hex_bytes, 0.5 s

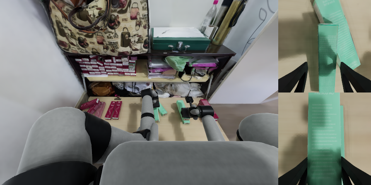R 345 636 401, 0 86 52, 100 0 0, 46. L 119 638 463, 30 91 29, 95 -31 -1, 50. Base. Camera 718, 0 72 70, 100 0 0

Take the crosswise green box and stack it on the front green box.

78A89A8C780C8068138C480281390D7EF7FF7F66BF800800800
